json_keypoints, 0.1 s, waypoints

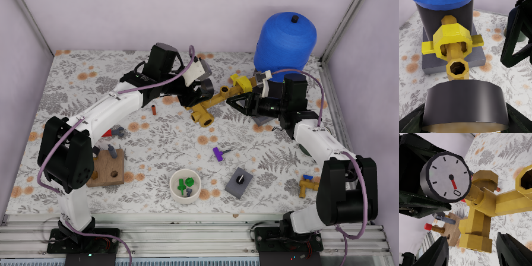R 359 -132 226, 37 88 -28, 47 -44 -76, 38. L 397 -50 238, 28 -81 -51, -95 -32 0, 54. Camera -161 4 956, 49 -4 -87, -1 -100 4
{"right": {"points": [314.4, -238.5, 260.1, 345.7, -119.7, 248.5, 372.8, -145.2, 204.3]}, "left": {"points": [363.2, 47.7, 299.2, 361.8, -61.9, 238.0, 431.8, -38.0, 238.2]}}

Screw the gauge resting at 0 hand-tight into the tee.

{"right": {"points": [314.8, -238.9, 259.5, 345.4, -119.6, 248.9, 373.5, -145.5, 203.7]}, "left": {"points": [382.0, 54.9, 293.0, 371.1, -48.4, 230.7, 404.2, -45.7, 229.2]}}
